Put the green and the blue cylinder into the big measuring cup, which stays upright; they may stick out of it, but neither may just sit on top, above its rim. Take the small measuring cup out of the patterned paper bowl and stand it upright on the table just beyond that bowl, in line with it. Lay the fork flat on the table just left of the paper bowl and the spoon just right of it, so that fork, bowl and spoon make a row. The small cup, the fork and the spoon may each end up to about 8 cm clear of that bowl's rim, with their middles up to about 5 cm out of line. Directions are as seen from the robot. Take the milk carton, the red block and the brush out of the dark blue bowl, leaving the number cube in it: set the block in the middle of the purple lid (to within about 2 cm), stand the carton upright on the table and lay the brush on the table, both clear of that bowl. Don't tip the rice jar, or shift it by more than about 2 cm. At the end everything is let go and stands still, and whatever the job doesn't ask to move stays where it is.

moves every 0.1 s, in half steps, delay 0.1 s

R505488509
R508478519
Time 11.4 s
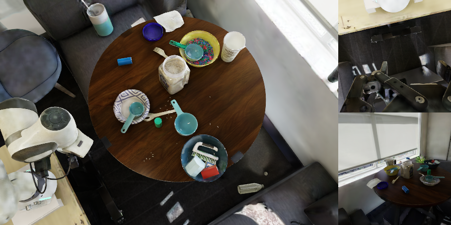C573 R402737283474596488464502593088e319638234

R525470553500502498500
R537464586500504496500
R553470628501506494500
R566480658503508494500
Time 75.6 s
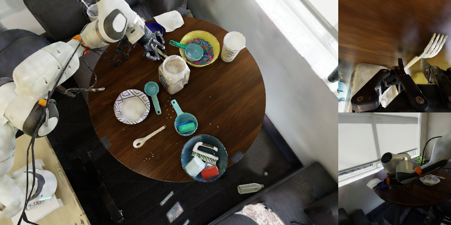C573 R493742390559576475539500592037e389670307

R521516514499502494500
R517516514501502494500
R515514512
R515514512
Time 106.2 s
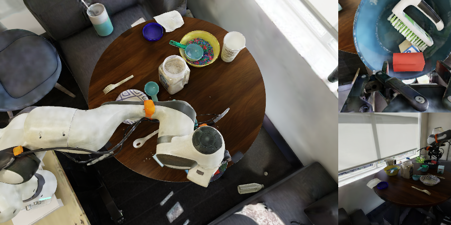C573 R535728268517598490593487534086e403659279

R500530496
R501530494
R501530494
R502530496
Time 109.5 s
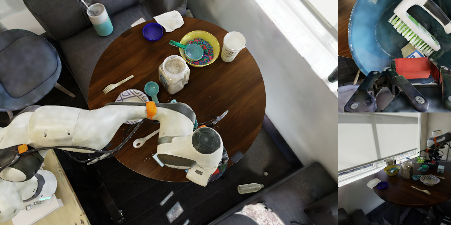C573 R534733267516598489594488533061e404660280

hold
R502484498
R502468500
R498436502
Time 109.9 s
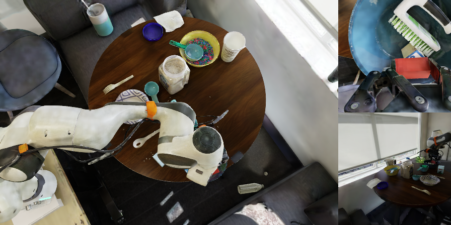C573 R534732268516598489594489533061e404660280

R496410504
R469392531500492496490
R440382558500482496490
R406406591498472496490
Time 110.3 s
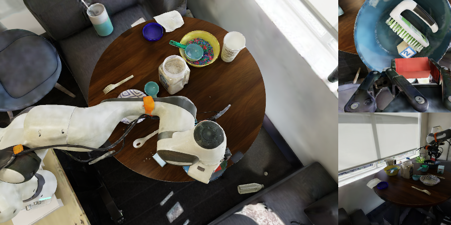C573 R534720271517598490593487535061e400657280

R379434616500464496490
R362472628500458496490
R358498628502454496490
R356512625503450494490
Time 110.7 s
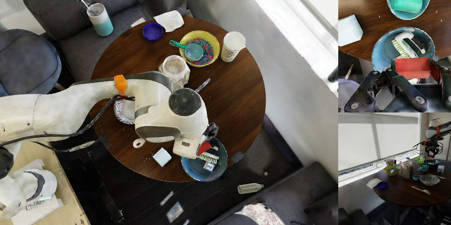C573 R520710291521597490585487552061e387647279

R356516625505446492490
R356514627505440490490
R353512633505436490490
R352510639505434488490
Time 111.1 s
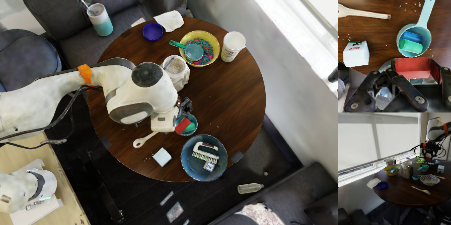C573 R501711312527596495566486574061e372637271

R354508641503432488490
R360508642503432486490
R366508643502432484490
R378510648498430482490
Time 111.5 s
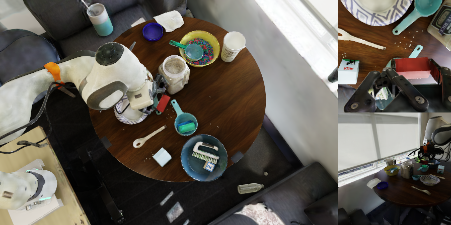C573 R485712331532595502544484588061e366634264

R387512655496430479490
R404514661494430479490
R420516664492432479490
R448520665490434477490
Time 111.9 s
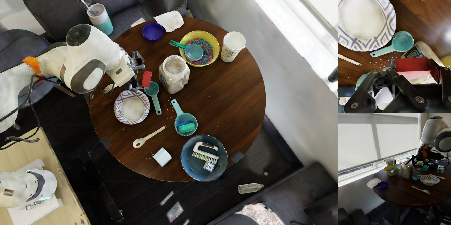C573 R471713355537592510514484598061e363633266

R472524670486436476490
R499528677487440474490
R518530689487444474490
R532534694486448476490
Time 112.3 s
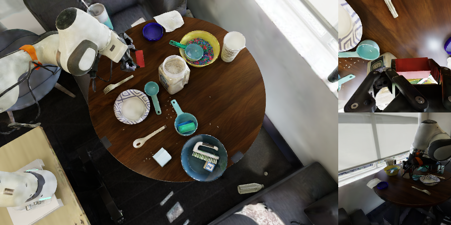C573 R467716378543589516485489598061e364637278

R540534693486452478490
R546536690488456479490
R549536686492460481490
R545542666494470485490
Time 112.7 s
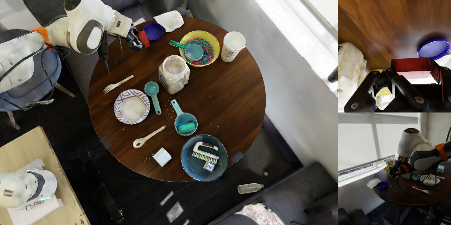C573 R471722403547586519466498594061e368648297

R539546645497476488490
R531550610497484492490
R522550581498488496490
R512542554498490498490
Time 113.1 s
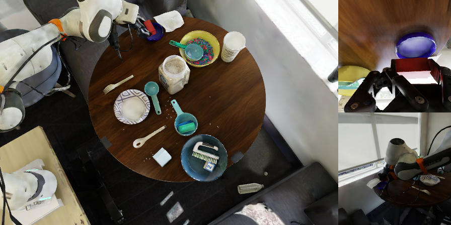C573 R476731419549585521460501592061e373661309

R506534535500490498490
R499522524500492498490
R496514520502492498490
R494502519502492498490
